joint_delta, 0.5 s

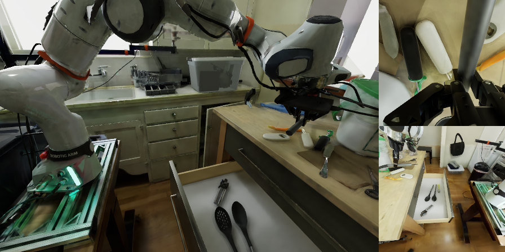R joints -17 44 7 -71 16 135 -50, 829 -136 82, 40 18 -90, -44 90 -1, 19. Camera 278 -541 317, 24 86 -44, 97 -25 2

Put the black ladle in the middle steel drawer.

R493479505475502492495482
